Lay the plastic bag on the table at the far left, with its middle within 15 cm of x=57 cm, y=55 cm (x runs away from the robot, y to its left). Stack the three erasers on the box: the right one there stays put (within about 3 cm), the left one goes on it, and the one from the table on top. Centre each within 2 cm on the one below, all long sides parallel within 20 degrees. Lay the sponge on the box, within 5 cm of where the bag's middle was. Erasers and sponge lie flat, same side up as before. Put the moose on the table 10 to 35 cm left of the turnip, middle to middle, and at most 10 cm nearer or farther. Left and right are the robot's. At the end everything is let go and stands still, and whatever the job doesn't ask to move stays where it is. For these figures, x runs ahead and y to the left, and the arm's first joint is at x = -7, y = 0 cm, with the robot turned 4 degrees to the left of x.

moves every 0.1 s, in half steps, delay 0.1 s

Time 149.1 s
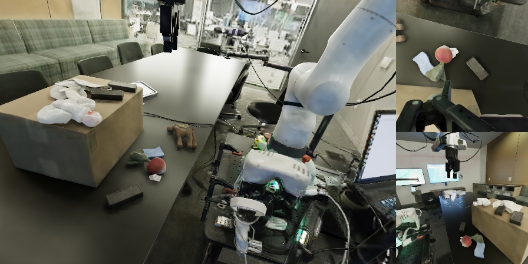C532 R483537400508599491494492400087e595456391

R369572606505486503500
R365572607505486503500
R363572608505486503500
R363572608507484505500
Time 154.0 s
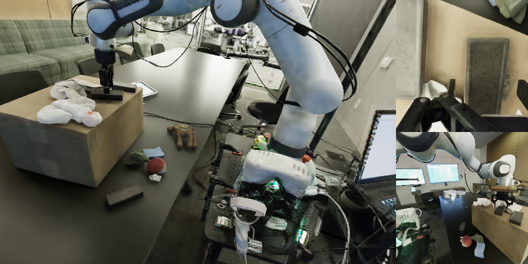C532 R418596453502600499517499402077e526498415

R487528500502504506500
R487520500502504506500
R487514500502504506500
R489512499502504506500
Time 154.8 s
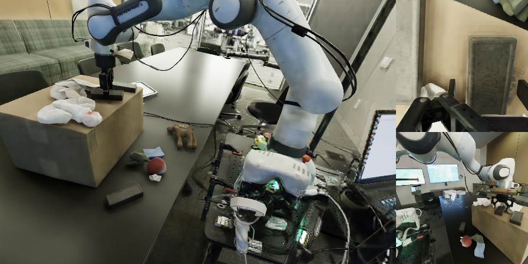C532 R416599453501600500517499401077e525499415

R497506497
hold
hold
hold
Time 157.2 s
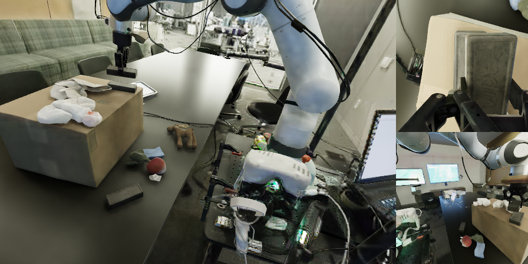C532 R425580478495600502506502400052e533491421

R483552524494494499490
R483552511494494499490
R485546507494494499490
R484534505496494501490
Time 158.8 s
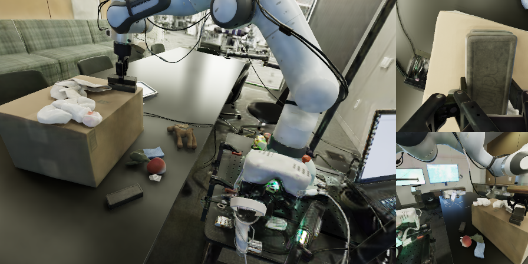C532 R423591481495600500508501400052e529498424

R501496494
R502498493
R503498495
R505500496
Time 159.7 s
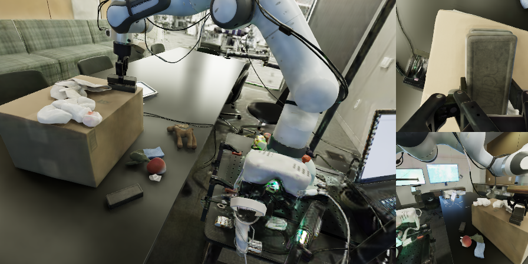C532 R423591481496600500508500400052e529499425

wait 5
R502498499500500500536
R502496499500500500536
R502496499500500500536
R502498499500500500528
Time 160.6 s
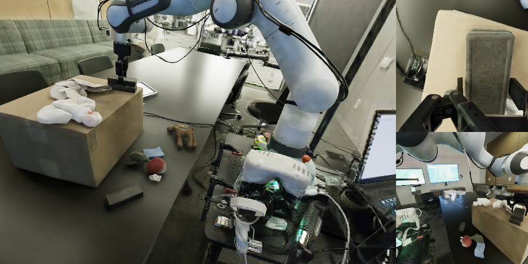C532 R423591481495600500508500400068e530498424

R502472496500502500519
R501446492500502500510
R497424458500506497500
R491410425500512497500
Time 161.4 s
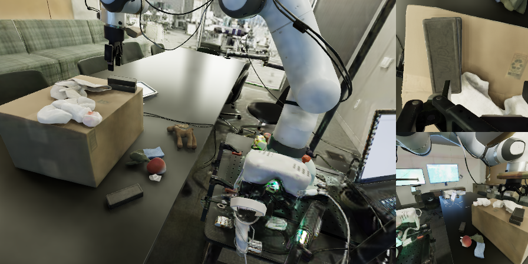C532 R419573459496600497500497400087e532489416

R505492334505520493500
R509500339506520495500
R508510344506520495500
R503516348507520497500
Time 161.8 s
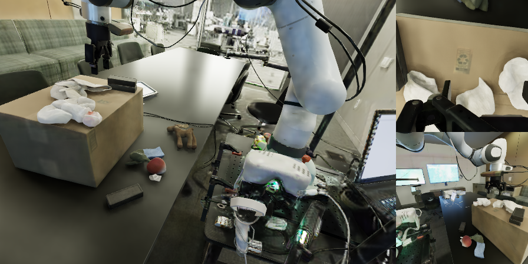C532 R418571431499600496491496400087e534484406

R500524364509520498500
R496530377508518501500
R494534400510516502500
R493536418508514504500
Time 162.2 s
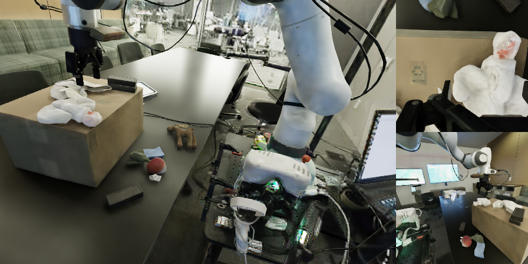C532 R418574408502600497483497401087e534482398

R493538444508510504500
R491540463507506505500
R492532486507504505500
R488524502507502505500
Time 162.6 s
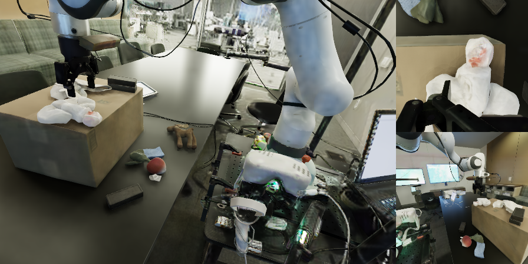C532 R418578399503600497480497402087e534482395

R488516510507502505500
R485514510508502507500
R485514510508502507500
R488514510507502505500
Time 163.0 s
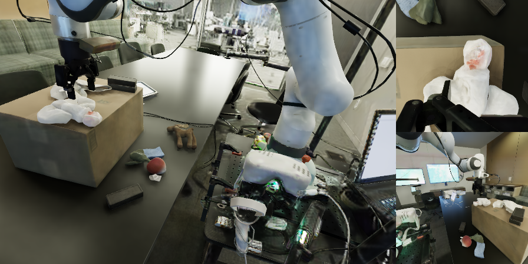C532 R418578399502600498480498402087e534482395

R491512508505502503500
R493510503
R494506502
R496502501
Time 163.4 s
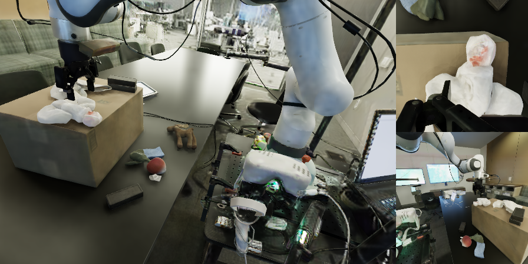C532 R417580400500600499479500402087e533482395

hold
hold
hold
hold
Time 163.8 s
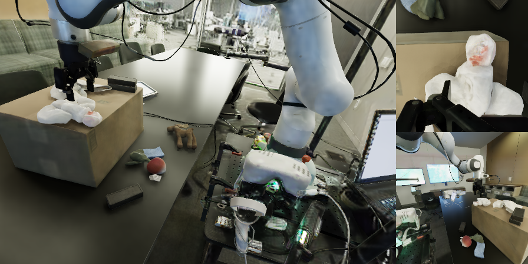C532 R417580400500600500479500402087e533482395

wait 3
R508516501
R518532503
R518554503
R518572503500502500500
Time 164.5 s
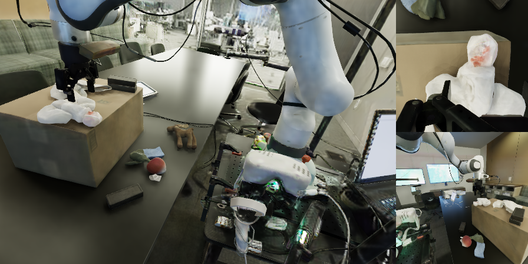C532 R418583400500600500479500402087e533483395

R514574501
R510570500
R509558498
R507548499
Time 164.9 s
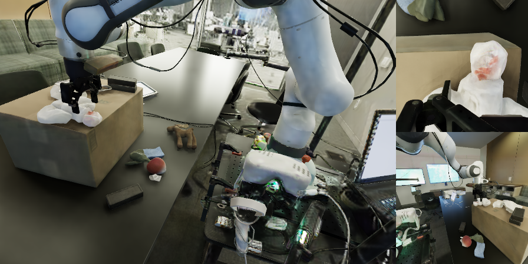C532 R419593401500600500478500402087e531485395

R507536499
R506528498
R506518498
R506510498
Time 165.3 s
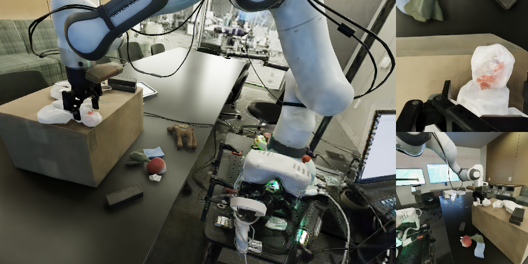C532 R419598401500600500478500402087e530486395

R507506499
R507504499
R507504499
R507502499
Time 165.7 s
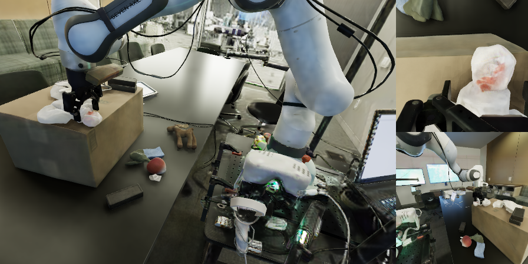C532 R419599401500600500478500402087e530486395

R504498499
R504496499
R504494499
R504494499
R504494499
R502496499
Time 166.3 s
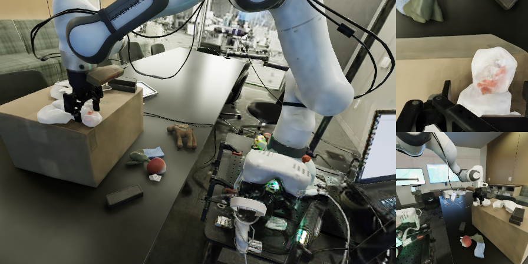C532 R419599401500600500478500403087e530486395

hold
hold
hold
hold
R500500500500500500460
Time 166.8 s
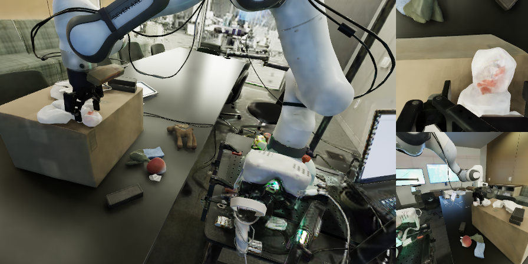C532 R419598401500600500478500403087e530486395

R500500500500500500460
R500500500500500500460
R500500500500500500460
R500500500500500500460
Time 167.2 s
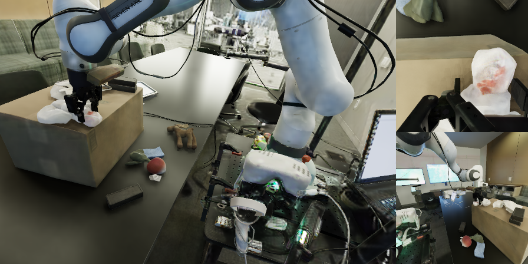C532 R419598401500600500478500403055e530486395

R500500500500500500460
R500500500500500500460
R500500500500500500460
R500478497500500500460
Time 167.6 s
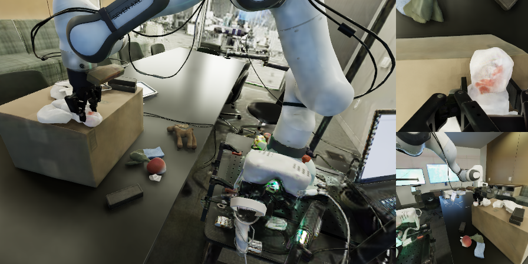C532 R419598401500600500478500403050e531485395

R500458497
R498440468
R498432437
R500440392
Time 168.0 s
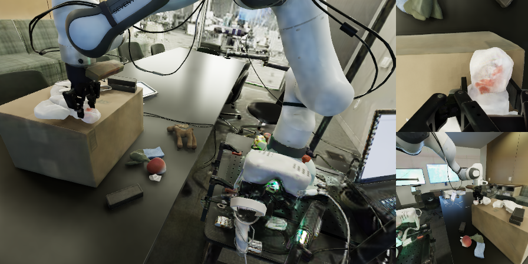C532 R418592398498600500477500403050e532484393

R501450358
R503472338
R505488334
R510514340503500495490
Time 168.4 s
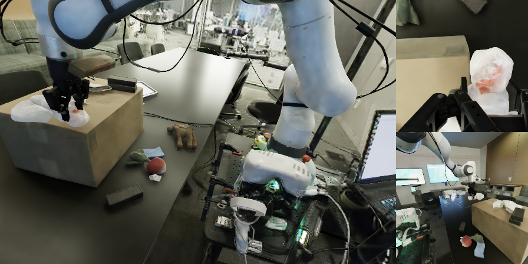C532 R419586374498600499478498403050e534482387

R512532346503500495490
R512564359503500495490
R510590369
R504622387
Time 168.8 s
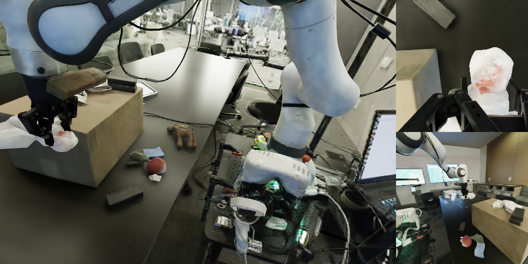C532 R424592350500600499478499403050e533484379

R498642399
R494660420
R490670434
R485670450
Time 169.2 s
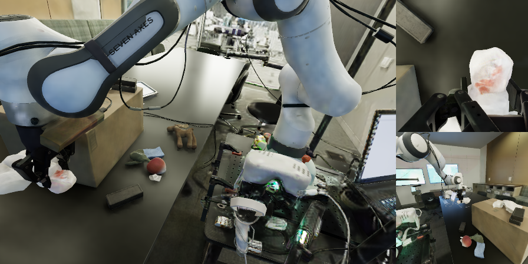C532 R428613336501600499478499403050e528493372

R481668461
R479658471
R474650477
R473636483
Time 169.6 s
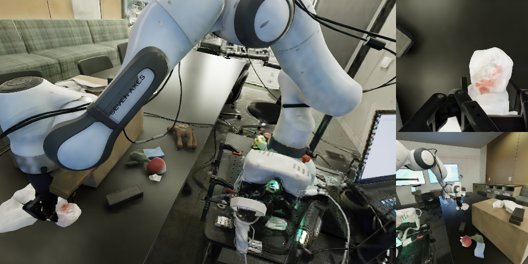C532 R430636331502600499477499403050e523505368

R472626487
R471610490
R471600493
R471584493
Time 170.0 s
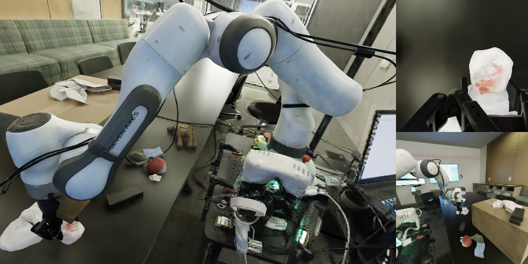C532 R430652330502600499477499403050e519517366

R472574494
R473558496
R475546497
R476534499
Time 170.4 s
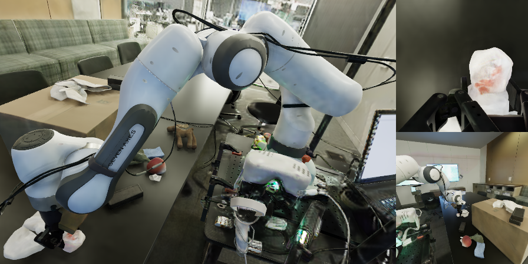C532 R429660329502600498477499403050e517523366

R477524498
R479518499
R482516499
R483516501
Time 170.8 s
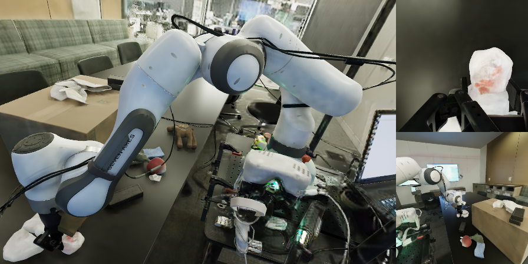C532 R429661329501600498477499403050e517526366

R483516501
R486514501
R487510500
R492504499
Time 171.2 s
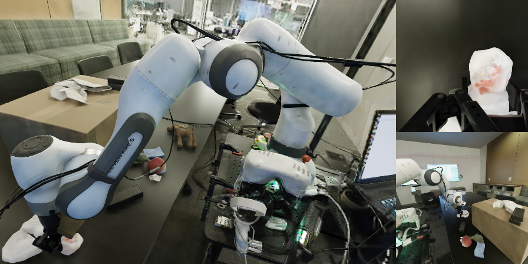C532 R427663329500600500478500403049e517528365

R496498501
R500496503
R503494503
R505496503
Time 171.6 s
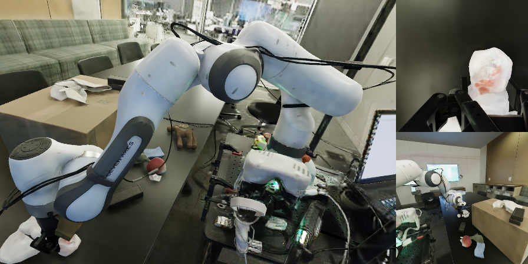C532 R426663329499600500478500402049e517529365

R507496502
R507498502
R506496501
R504496502
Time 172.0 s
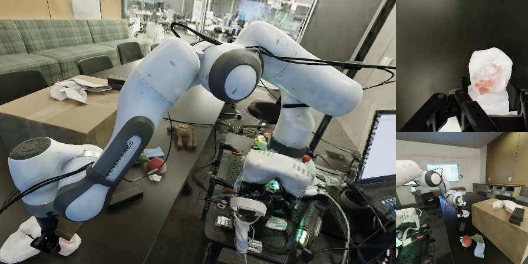C532 R426663329500600500478500403049e517529365

R503496500
R503496500
R503496500
R503496500
R503496500
R503496500
R503498500
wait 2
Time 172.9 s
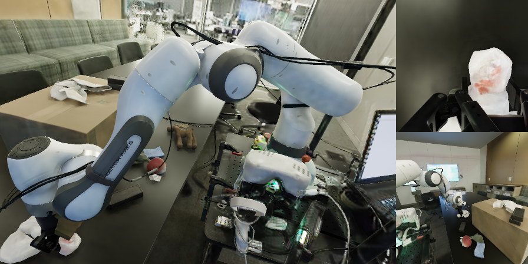C532 R426663329500600500478500403049e517529365

hold
R503500500500500500538
R503500500500500500538
R503498500500500500538
R503498500500500500530
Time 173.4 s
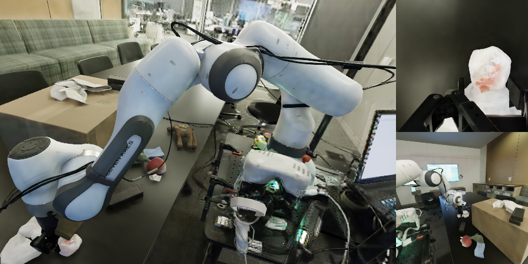C532 R426663329500600500478500403065e517529365

R502470499500500500522
R500444500500500500513
R513412513500486500500
R530392527500474500500
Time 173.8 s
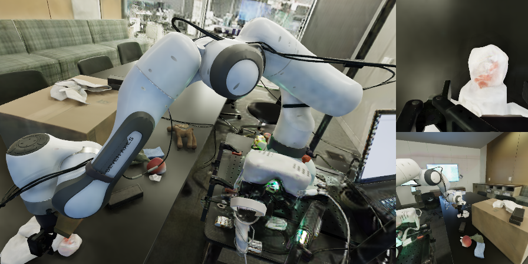C532 R426658329499600500478500402087e518523366

R559396563499454498500
R583408593499440498500
R597434617496432498500
R604456629496428501500
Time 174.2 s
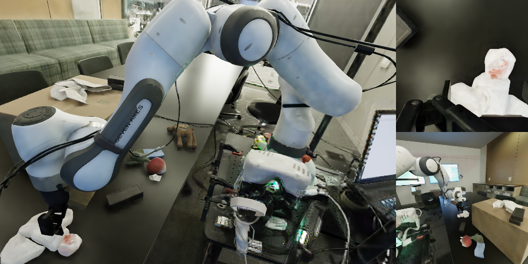C532 R433644340501600502501502400087e521507372

R603482630496426501500
R597498630494426502500
R583516615494430502500
R567526602493434503500
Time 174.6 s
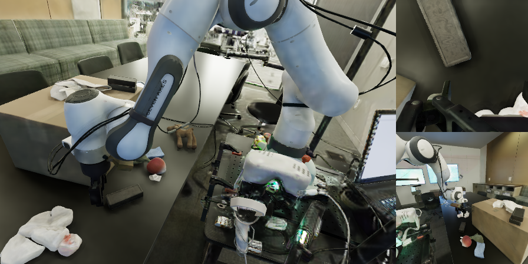C532 R448644362503600503535502406087e524496384

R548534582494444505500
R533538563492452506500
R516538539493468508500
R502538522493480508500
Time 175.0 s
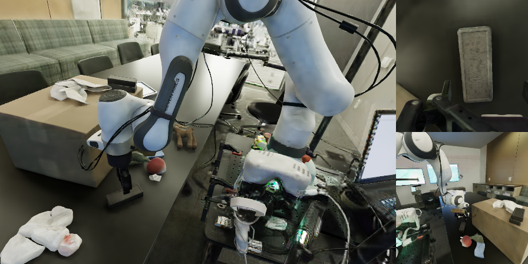C532 R457649376503600502555500417087e525494392

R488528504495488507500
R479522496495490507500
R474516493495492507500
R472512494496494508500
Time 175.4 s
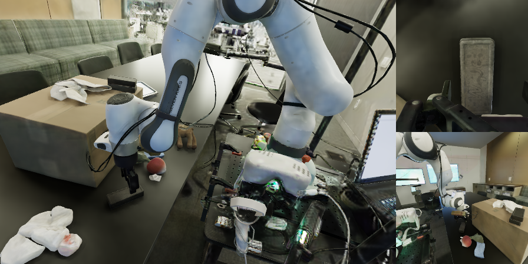C532 R459651377504600502558499418087e524494393

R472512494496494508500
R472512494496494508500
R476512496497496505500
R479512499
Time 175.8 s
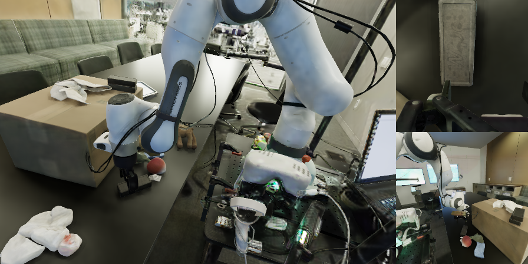C532 R458652376501600501559500420087e524495393

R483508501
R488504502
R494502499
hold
